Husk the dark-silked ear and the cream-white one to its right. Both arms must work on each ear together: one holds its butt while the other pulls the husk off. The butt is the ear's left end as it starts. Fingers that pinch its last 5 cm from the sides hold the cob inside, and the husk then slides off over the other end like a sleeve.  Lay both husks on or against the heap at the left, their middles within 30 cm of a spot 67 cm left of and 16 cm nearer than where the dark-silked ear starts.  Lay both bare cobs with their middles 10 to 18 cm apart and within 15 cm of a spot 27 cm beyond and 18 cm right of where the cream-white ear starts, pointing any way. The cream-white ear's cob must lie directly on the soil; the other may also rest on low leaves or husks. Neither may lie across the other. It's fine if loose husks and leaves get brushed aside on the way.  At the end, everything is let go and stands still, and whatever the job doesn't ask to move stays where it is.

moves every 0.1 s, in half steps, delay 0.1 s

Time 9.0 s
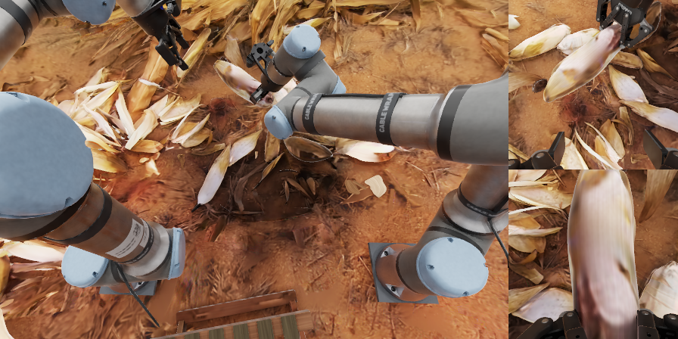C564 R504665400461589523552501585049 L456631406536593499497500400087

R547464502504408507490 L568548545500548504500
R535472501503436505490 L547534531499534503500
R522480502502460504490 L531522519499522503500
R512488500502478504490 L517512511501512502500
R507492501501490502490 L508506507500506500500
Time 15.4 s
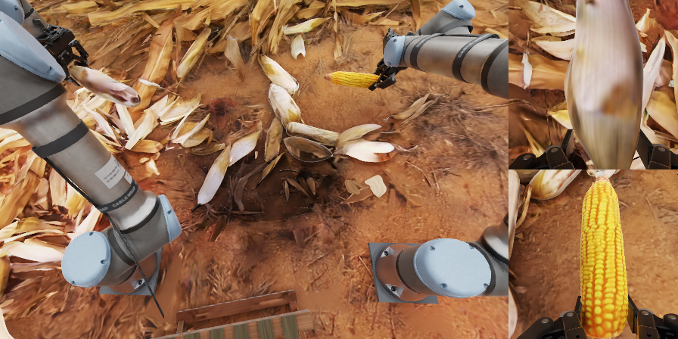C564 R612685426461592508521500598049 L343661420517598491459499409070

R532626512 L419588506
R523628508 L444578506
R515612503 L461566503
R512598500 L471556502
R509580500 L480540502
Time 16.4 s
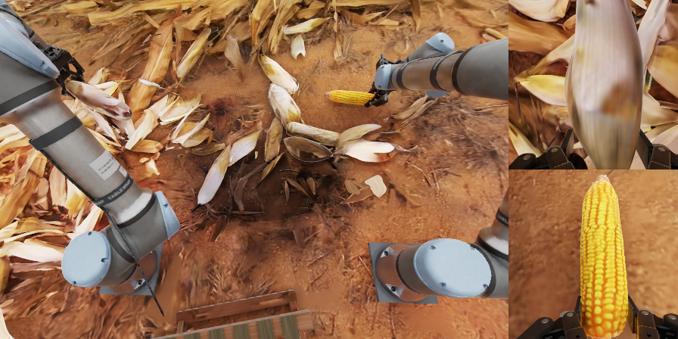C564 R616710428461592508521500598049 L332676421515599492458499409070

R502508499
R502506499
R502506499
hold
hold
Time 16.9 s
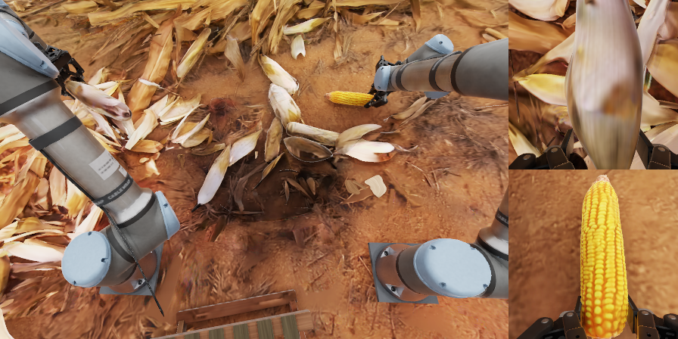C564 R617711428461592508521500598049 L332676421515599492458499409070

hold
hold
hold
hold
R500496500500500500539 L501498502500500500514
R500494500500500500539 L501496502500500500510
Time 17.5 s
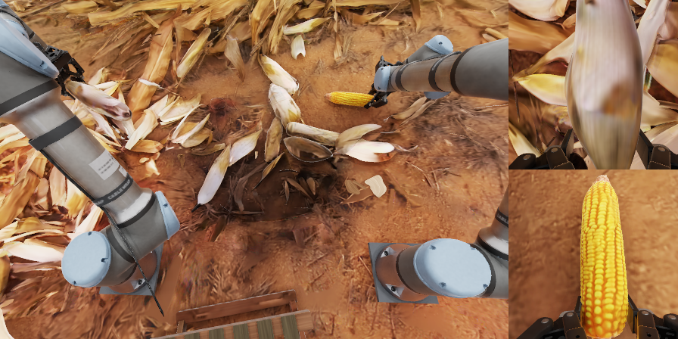C564 R617711428461592508521500598049 L332676421515599492458500409070

R500492500500500500539 L500494500500500500510
R500490500500500500539 L500492500500500500510
R504462500500500500536 L498460501500500500509
R509436500500500500521 L496430502
R512404500500500500507 L514384501500492500500
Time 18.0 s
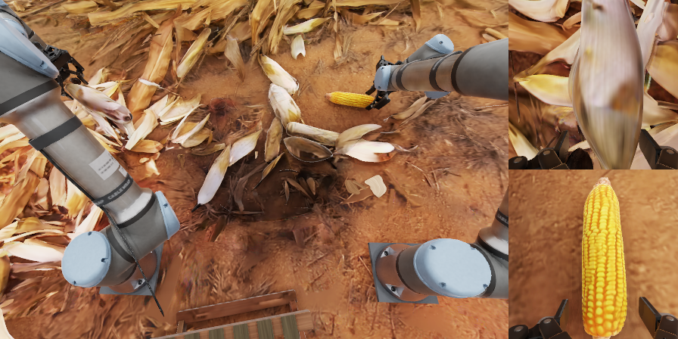C564 R617708427461592508521501598087 L332673421516598492458499409080

R514378501501498502500 L533352498500482500500
R506360506502490504500 L589370488500460500500
R499352510502484508500 L637400480500440500500
R487348518502476512500 L678440471500424500500
R478348523503468514500 L704472464500414500500
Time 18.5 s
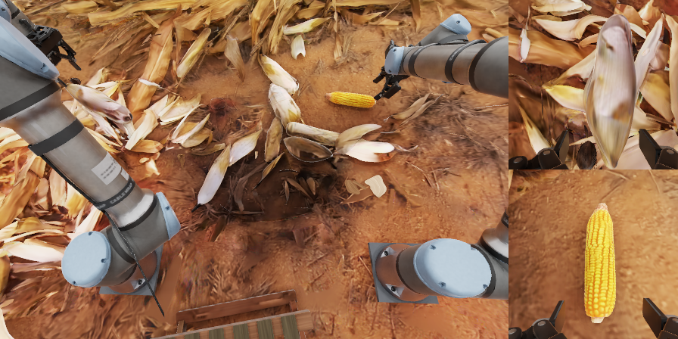C564 R618691428459591506517501599087 L343657419517598495474499403080

R471348527502464517500 L718490461500410500500
R466348530502460520500 L724500460500408500500
R467356527502462520500 L726506459500406500500
R469366526501464518500 L728508458502406499500
R477402520500474513500 L728510458502406499500
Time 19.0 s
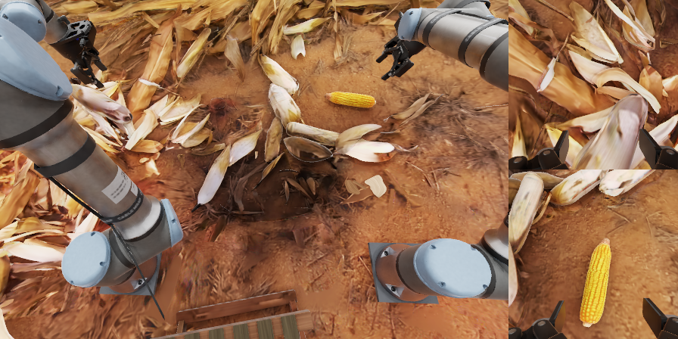C564 R614669433450587498498500600087 L376656414517598503522499402080

R483438511500482509500 L728510458502404499500
R490466508500490504500 L728510458500404500500
R495484503 L728510458500404500500
R496492502 L725510457500404500500
R498496501 L725508457500404500500
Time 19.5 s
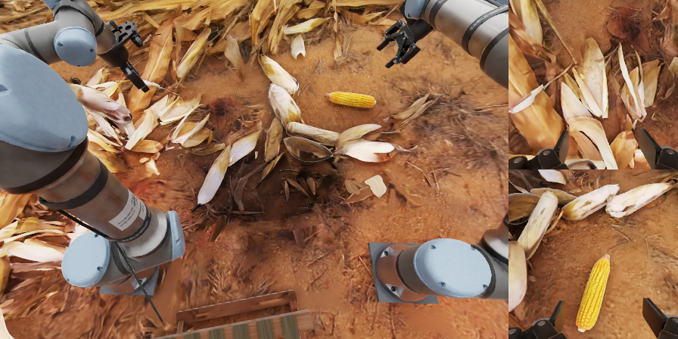C564 R612661434448585495490500600087 L413657408513599511570499428080

L725508457501406502500
L725508457503406501500
L725508457503406501500
L727508456503404501500
L727510456502404499500
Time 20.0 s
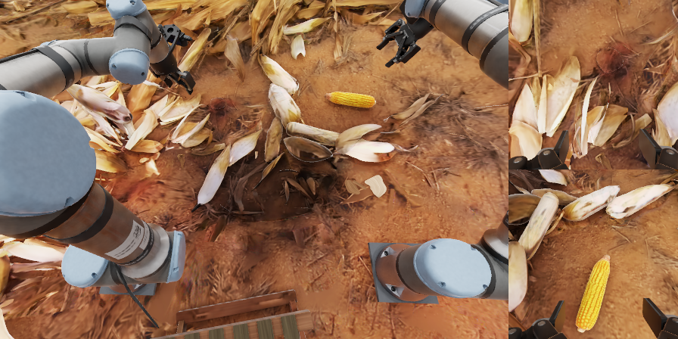C564 R612661434448585495490500599087 L444659402506599516594500465080

L727512456500404500500
L726510459500404500500
L726510459501404502500
L727510456501404502500
L727510456501404502500
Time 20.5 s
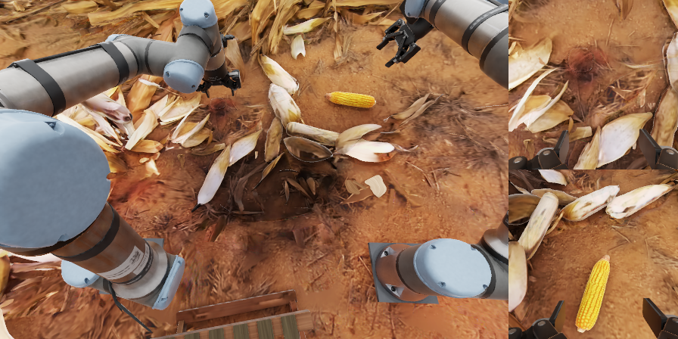C564 R612661434448585495490500599087 L478660396498599516599500515080

L727510456503406501500
L727510456503406501500
L727514456503406501500
L727518456501406502500
L725530457500410500500
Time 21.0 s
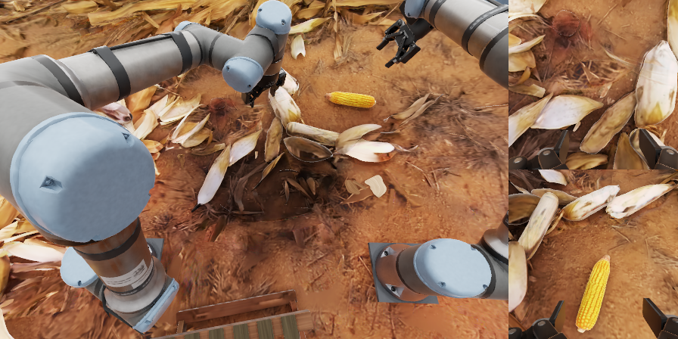C564 R612661434448585495490500599087 L511662390490598514580500560080

L723542458500412500500
L719560458500418500500
L715576460501424502500
L703596462501432502500
L695610464501440502500
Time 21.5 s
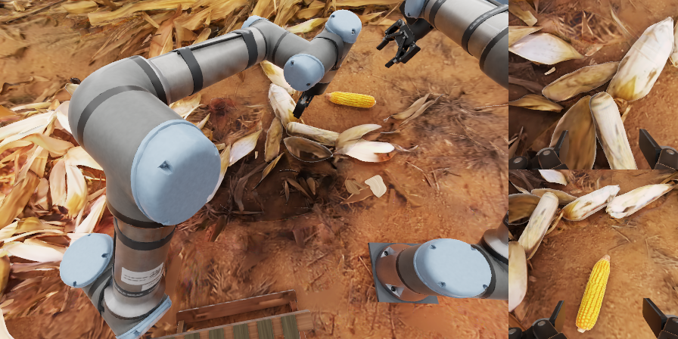C564 R612661434448585495490500599087 L547671384484598508544500590080

L666610471500452500500
L640604476500462500500
L595578482500474500500
L560552488500484500500
L533530493500490500500
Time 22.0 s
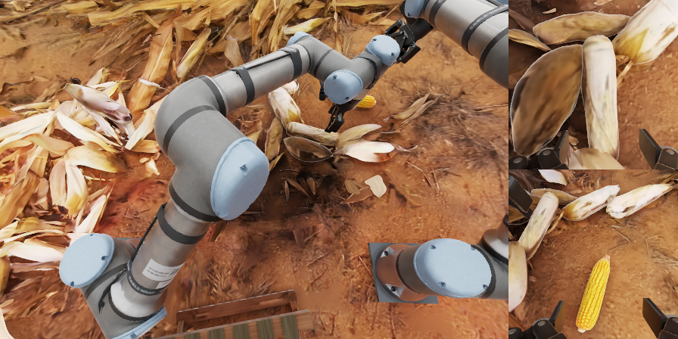C564 R612661434448585495490500599087 L565684381483598505527500596080

L516516496
L508508498
L504504498
hold
hold
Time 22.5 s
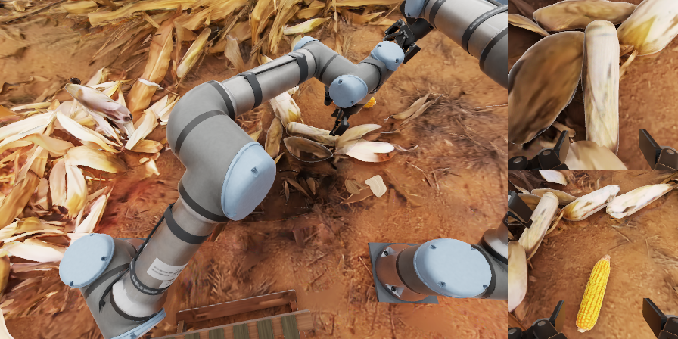C564 R612661434448585495490500599087 L568686380483598504525500597080

hold
L498496501
L498496501
L498496501
L498496501
L498496501
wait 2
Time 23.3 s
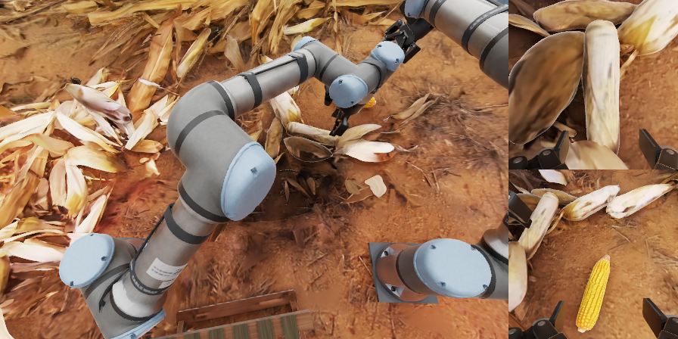C564 R612661434448585495490500599087 L568686380483598504525500597080

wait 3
L498528505500500504500
L498554508502498508500
L493584513502498512500
L492608514504496516500
L488618511505498518500
L483622511504498520500
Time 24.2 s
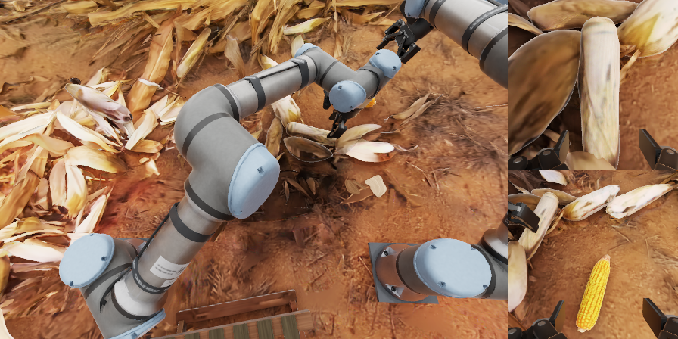C564 R612661434448585495490500599087 L566695382478597505524500597080

L481610508503498519500
L482594505505500518500
L484580504504500516500
L485568501503500514500
L489550501501500511500
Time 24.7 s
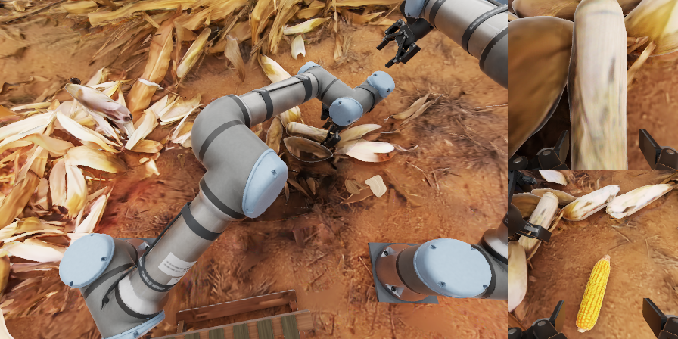C564 R612661434448585495490500599087 L564710383469595508523500597080

L493534499501500506500
L496522497
L499514498
L501510497
L500508496
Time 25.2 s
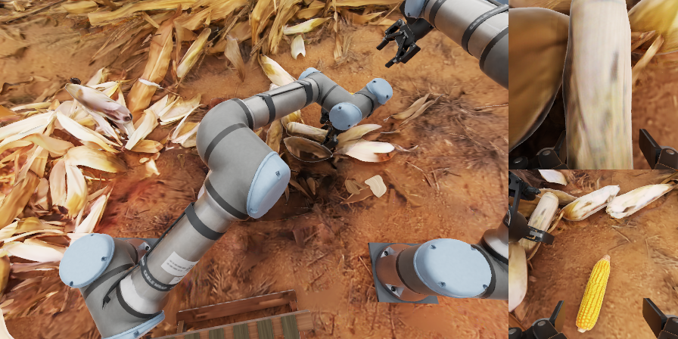C564 R612661434448585495490500599087 L563713384467594508523500597080

L500508496
L500508496
L502498492497500495500
L503488489495500487500
L507480483491502480500
L509474479491502475500
L508476482491502480500
L506478490497500486500
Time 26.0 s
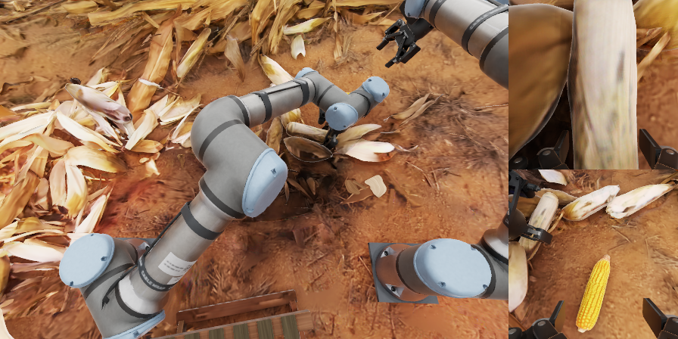C564 R612661434448585495490500599087 L564712382474596506524501597080

L504484495498500492500
L502488499
L503492501
L501492502
L501494502
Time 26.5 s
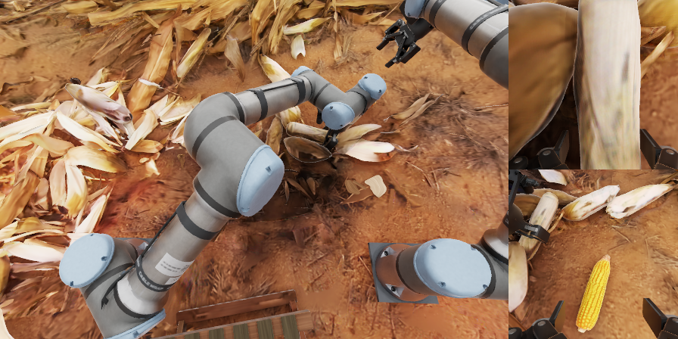C564 R612661434448585495490500599087 L564710381477597505524501597080

L501494502
hold
hold
hold
hold
R496500497 L500500500500500500460
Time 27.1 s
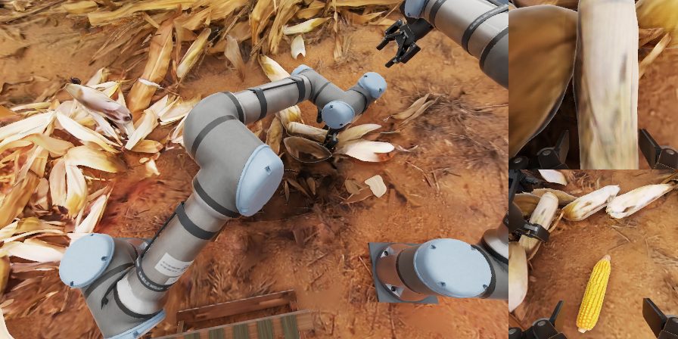C564 R612661434448585495490500599087 L564709381478597505524501597080

R492500498 L498498501500500500460
R488498495 L498498501500500500460
R485498494499498503500 L498496501
R483498493 L491474500500500500460
R483498493 L485452501500500500460
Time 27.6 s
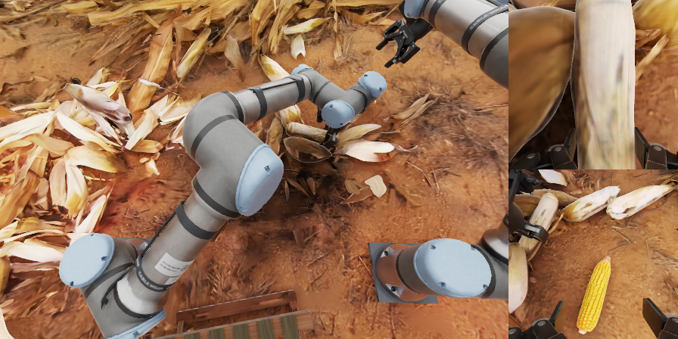C564 R611660434447585495490500599087 L564709381478597505524501597065

R483498493 L479430503500500500460
R483498493 L473414505500502500460
R483498493 L467406507499506498490
R483498493 L463404507499510498490
R483498493499498503500 L443392508498524496490
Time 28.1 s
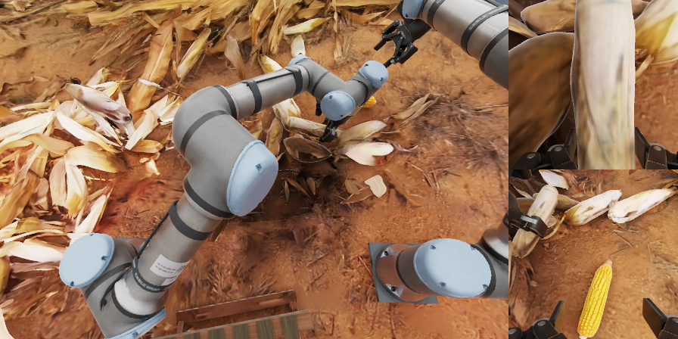C564 R608660433447584494489500599087 L560696382478597505526501597065

R483496493 L428384510500536496490
R461492483498496505500 L406372511499556494490
R437488473499494507500 L389362513498572492490
R413482461498492508500 L378374514498590492490
R394478456499490510500 L375386513497602495490
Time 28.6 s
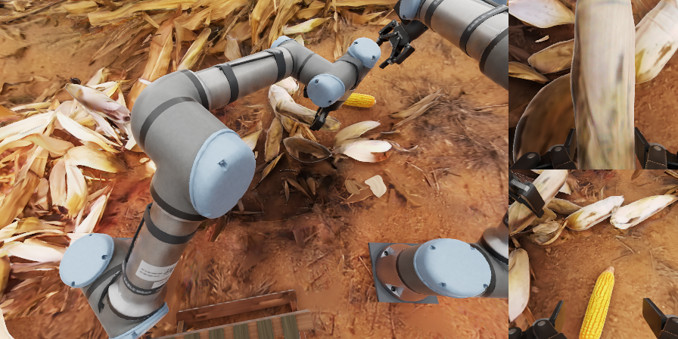C564 R601658430445583492487500599087 L546677384484598510553501585065

R382476451497488511500 L380414511497612495490
R375474447498488513500 L387438509498618496490
R373474446498488513500 L396460509499620498490
R372474445498488513500 L402474508499622498490
R372474445498488513500 L406484508500622500490
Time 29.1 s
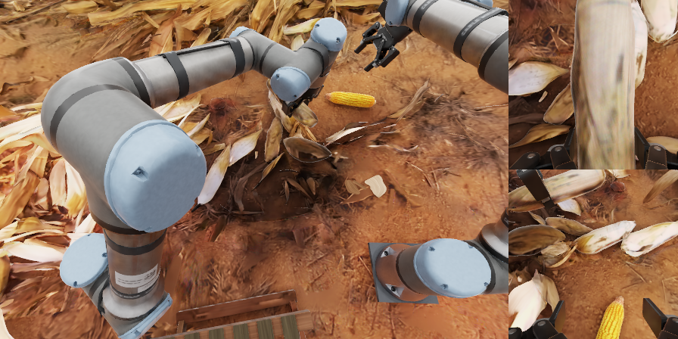C564 R583655422440579488481500598087 L530668386494599515592500539065

R372474445498488513500 L408488507500622500490
R372474445498488513500 L410490506500622500490
R370474446495488512500 L410492506500622500490
R370474446495486512500 L412492505500624500490
R370474446495486512500 L412492505500624500490
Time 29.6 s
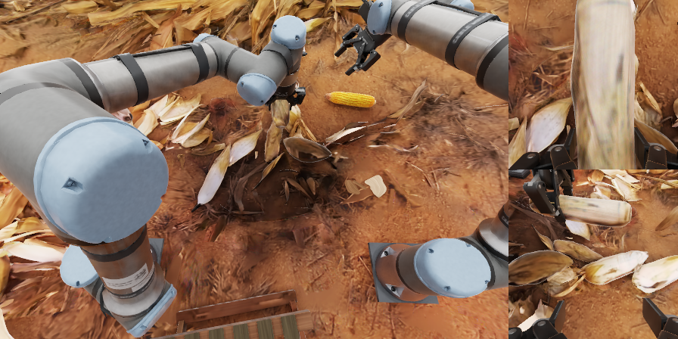C564 R564650414436575483475500597087 L516666387504599515597500476065

R372474445495486512500 L412492505500624500490
R373474446497488511500 L412492505500622500490
R381476449497488511500 L412492505500620500490
R389476451497490511500 L413492507500620500490
R406480458496492509500 L422494504500606500490
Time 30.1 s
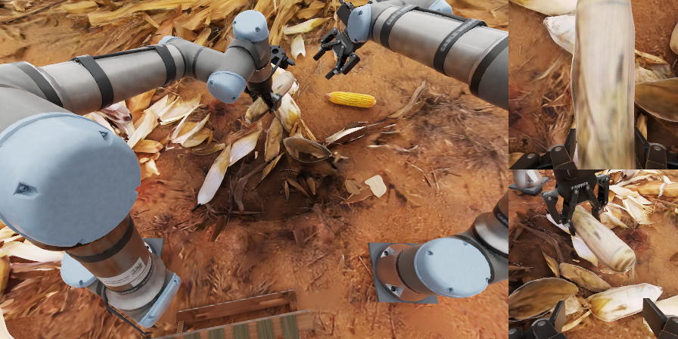C564 R547647407433571478469500595087 L504665388511599511568500427065

R419484464498492508500 L431494503500594500490
R444488476498494505500 L453496501500566500490
R464494483 L470498500500542500490
R479496491 L484500500500522500490
R490498494 L493500499500510500490
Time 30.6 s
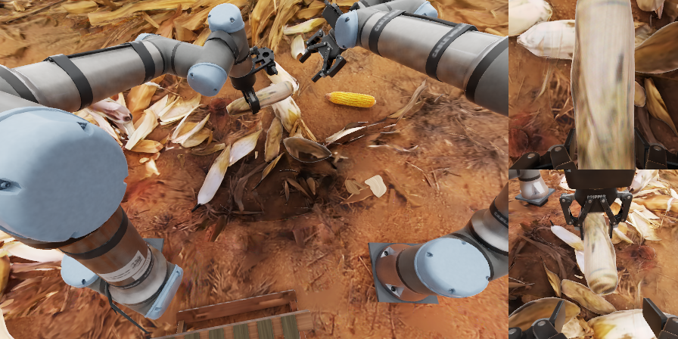C564 R538645403432569475466500594087 L496664388514599506536500407065

R494500497 L497502499
hold
hold
hold
hold
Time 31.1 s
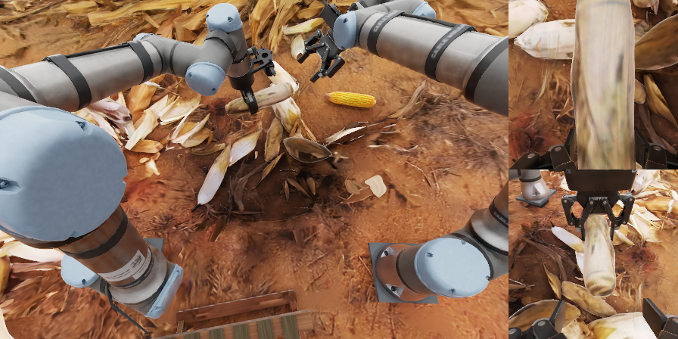C564 R537645403432569475465500594087 L496664388514599505534500406065

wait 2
R484516495500500500490
R466532489500500500490
R448550480499500498490
R434566475
R428572473
R428576473
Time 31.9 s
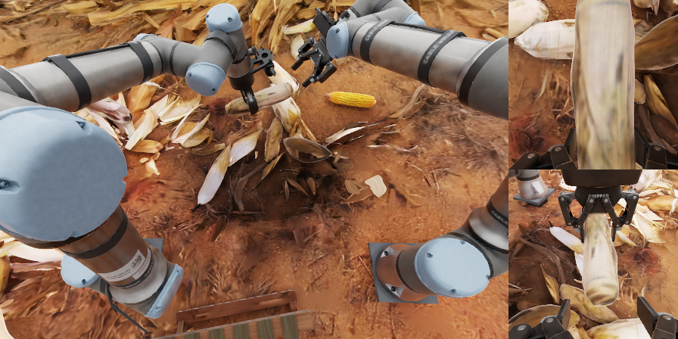C564 R529652400432569475465500594077 L496664388514599505534500406065

R437566477
R446558480
R455550484
R460544485
R472534490
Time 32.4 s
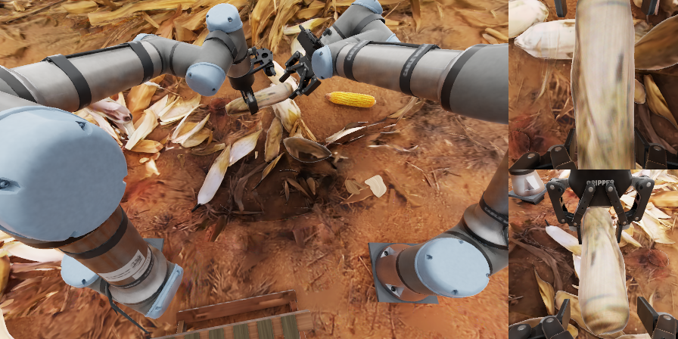C564 R521660397432569475465501594077 L496664388514599505534500406065

R483524493
R491514496
R496510497
R499506498
R500504500
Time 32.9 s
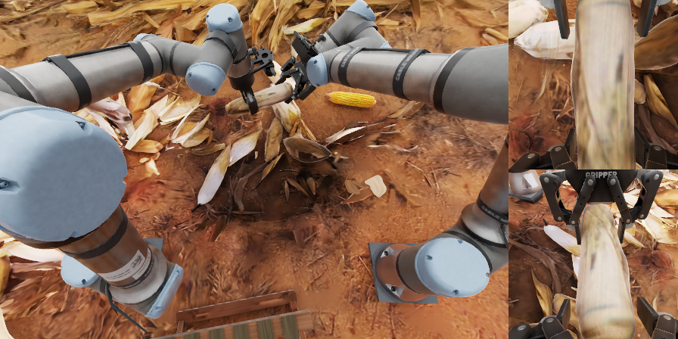C564 R519662396432569475465501594077 L496664388514599505534500406065

hold
hold
hold
hold
hold
R501498502500500500460 L497500499
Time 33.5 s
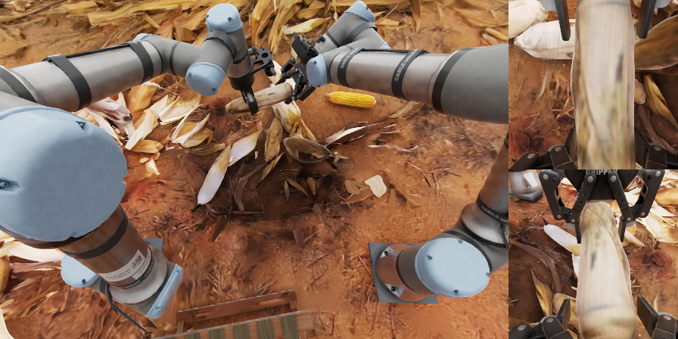C564 R519662396432569474465501594077 L496664388514599505534500406065

R503498501502500499460 L496500497
R504498503502500499460 L495500498
R505500502 L494500497
R505498502500500500460 L492498498
R505498502500500500460 L492498498
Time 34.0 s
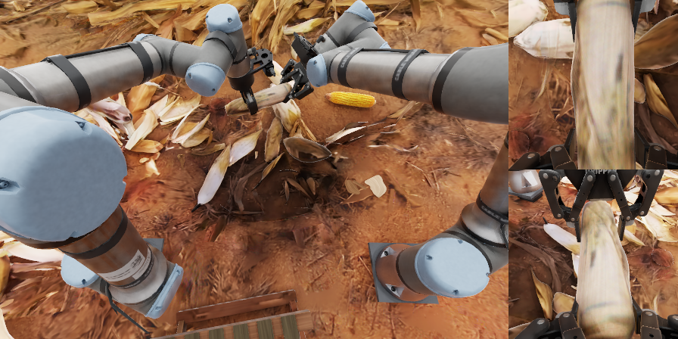C564 R520662397433569475465501594055 L495664388514599505534500406065

R529498511500500500460 L469498489
R552498520500500500460 L444498481
R574498528 L417498470
R591498533 L397500461
R600498537 L385500456
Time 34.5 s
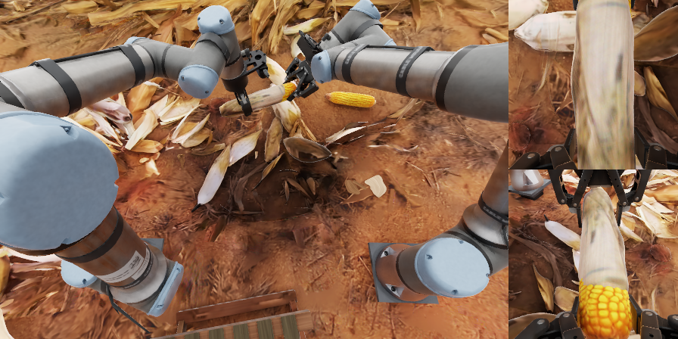C564 R526662399433570475465501594055 L488664385514599505534500406065

R606498540 L377500453
R609498541 L373500451
R611500540 L371500452
R610500543 L370500450
R609502545500502500490 L370500450
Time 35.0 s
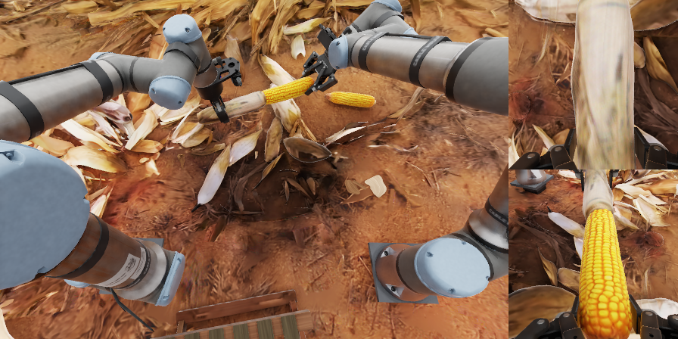C564 R544662406433570475465501594055 L467664378514599505534500406065

R607504551500506500490 L370498455499504498490
R607504553500510500490 L368496458
R613508568500516500490 L360490469498510501490
R620512582502522499490 L353484478499514503490
R629518598502528499490 L332474494497526504490
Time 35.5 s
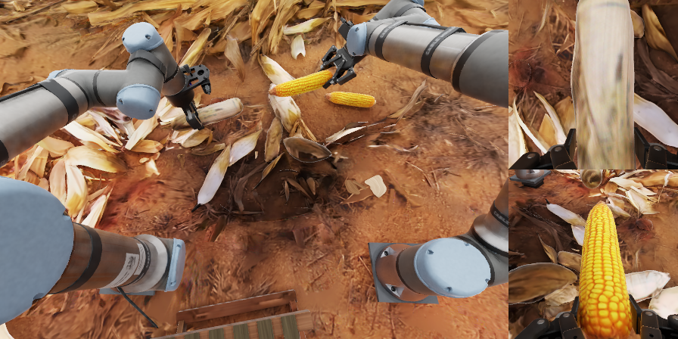C564 R561663415432570479471501596055 L447663373514599505531500405065

R636522611501532497490 L315464508498534505490
R639524618501536497490 L299456521498542508490
R642524623501538497490 L292448532498548508490
R643524625501540497490 L286450537499550510490
R644524626501540497490 L282454539499552510490
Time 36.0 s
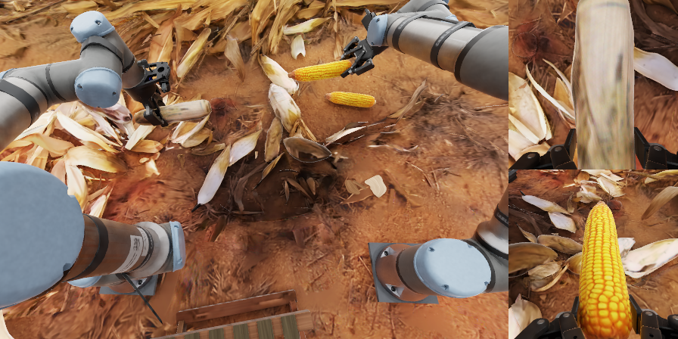C564 R579666431430571490487501599055 L421657376511599501512500401065

R644526626501540497490 L279464541499554510490
R644526626501540497490 L277472542500554509490
R640536622501540497490 L275484543500554509490
R635546618501538497490 L275494543500554509490
R616562600501532497490 L277506542500554509490
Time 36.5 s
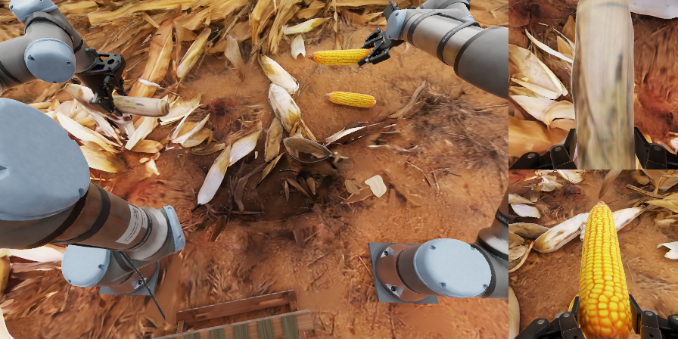C564 R603671451431572506509500600055 L384652383506600499482500402065

R602574586501528497490 L279516541500552509490
R581590565501522497490 L302538538502546508490
R564600550501516497490 L322558533501538506490
R548610533500512500490 L357578526502528504490
R535618522500508500490 L386594521502518504490
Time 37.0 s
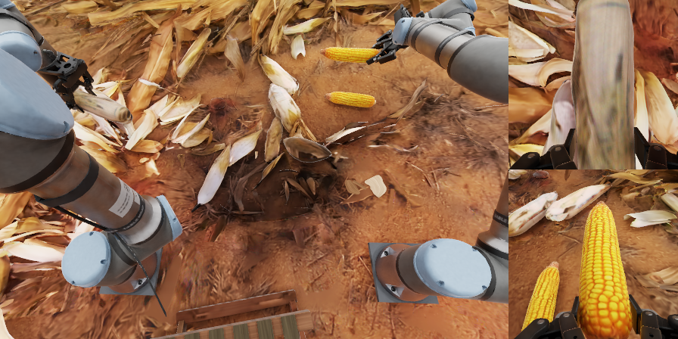C564 R614683460433573514520500598055 L358657388502600499461500408065

R523620513 L419588515501510502490
R517620507 L444580510
R511602503 L462568505
R507588501 L472558504
R504572500 L482542501
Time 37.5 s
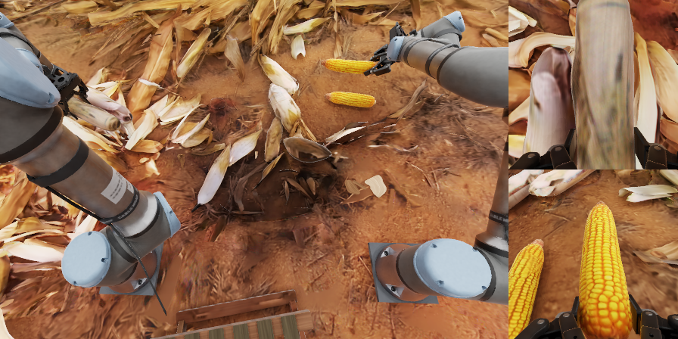C564 R617700462433573515522500598055 L348669391501600499457500410065

R504560500 L488528500
R502542499 L495516498
R502528499 L497510499
R500516500 L499506498
R500508500
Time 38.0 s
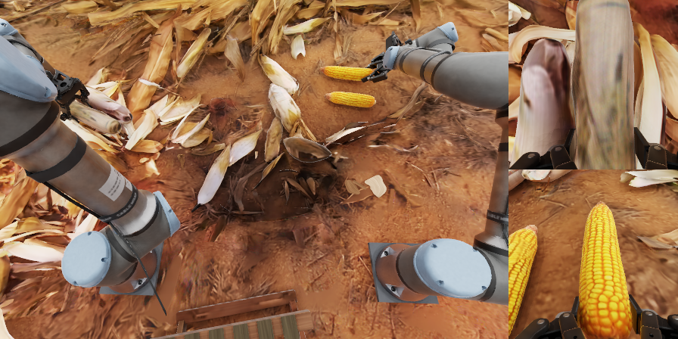C564 R618707461433573515522500598055 L346672391501600499457500410065

hold
hold
hold
hold
R500498500500500500533 L500496500500500500517
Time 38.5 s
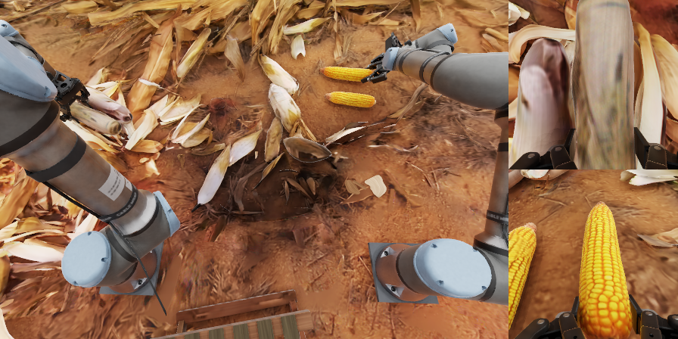C564 R618707462433573515522500598055 L346673391501600499457500410065

R502496499500500500533 L500494500500500500517
R502494499500500500533 L500492500500500500517
R502492499500500500533 L500490500500500500517
R510468497500500500531 L499466503500500500516
R516442496500500500516 L499444503
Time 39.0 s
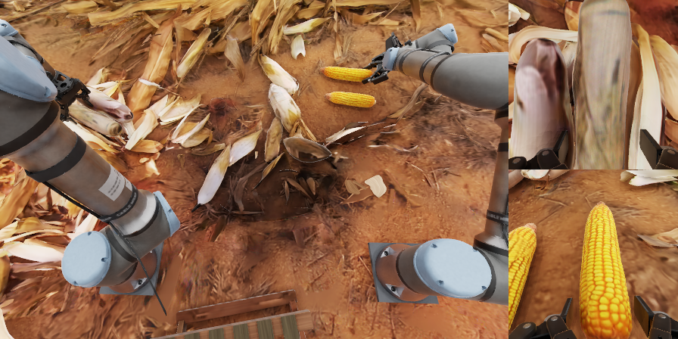C564 R618707461433573515522500598086 L346672390502600499457499410081

R522410495498500496500 L499414503
R527388495499500494500 L498392501
R523370496497500486500 L498376501
R520360498496500480500 L500366500
R512356498495500473500 L500362500
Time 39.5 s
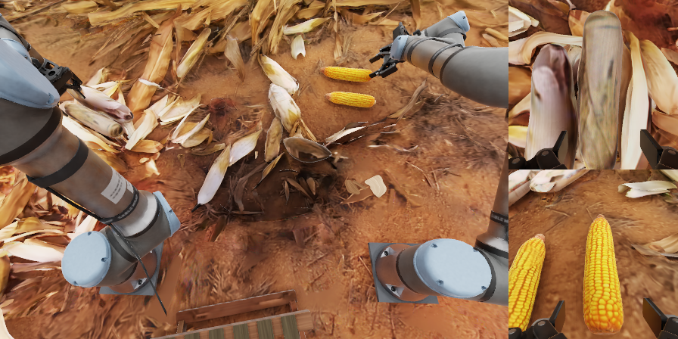C564 R622691461436576514522500598087 L346656391502600498457499410081

R506354499494498469500 L500360500
R502362499494500469500 L500370500
R500372500494500469500 L500380500
R500404500495500478500 L500412500
R500434500496500484500 L500442500
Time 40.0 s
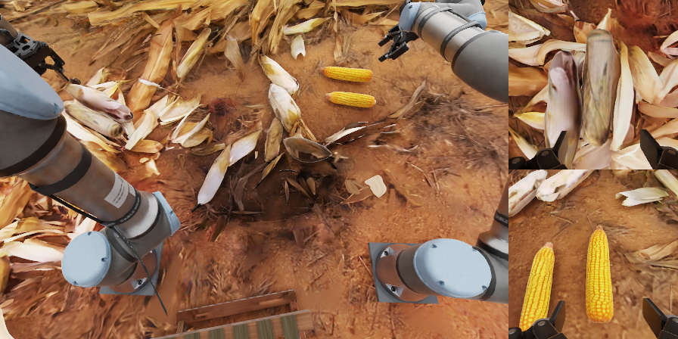C564 R622674461447584512522500598087 L346639391502600498457499410081

R500460500497500490500 L500466500
R500478500 L500482500
R500486500 L498490501
R500490500 L498494501
R500492500 L498496501
